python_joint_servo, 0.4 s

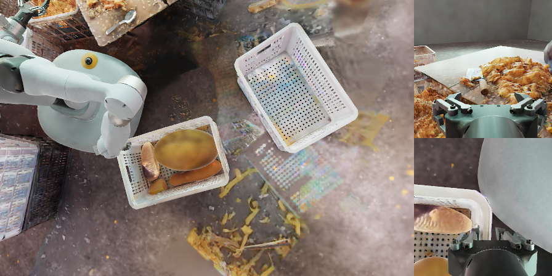R joints -126 -1 -33 117 -41 -32 20, -164 -331 252, 5 21 -98, 82 55 16, 32. L joints 105 -79 -33 -128 -9 14 4, 416 201 438, 95 -15 -28, -15 -99 0, 102. Camera -41 -905 1438, -1 14 -99, 26 -96 -14
right.servo_j([-2.204, -0.025, -0.570, 2.040, -0.719, -0.566, 0.355])
right.gripper.move(0.032)
left.servo_j([1.827, -1.380, -0.568, -2.239, -0.165, 0.240, 0.071])
left.gripper.move(0.102)

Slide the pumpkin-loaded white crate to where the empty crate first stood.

right.servo_j([-2.250, -0.002, -0.596, 2.011, -0.745, -0.567, 0.357])
right.gripper.move(0.030)
